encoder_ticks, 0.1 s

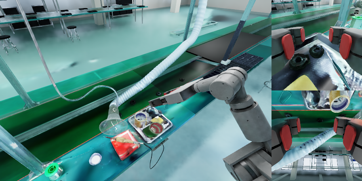R joints 148 -95 60 84 26 -92 6, 732 -146 226, 55 39 -74, -59 81 -1, 106. L joints -22 -62 87 -43 -15 -96 -20, 212 695 68, 95 -10 -29, -12 -99 -5, 83. Torso joints 592. Base. Camera 134 -1 789, 77 0 -63, 0 -100 -1
3732,970,2728,3001,2345,1003,2114,106,1803,1347,3033,1563,1883,952,1820,83,592,0,0,2048

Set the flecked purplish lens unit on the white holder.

3732,970,2728,3001,2345,1003,2114,106,1814,1309,3027,1486,1897,977,1846,92,592,0,0,2048
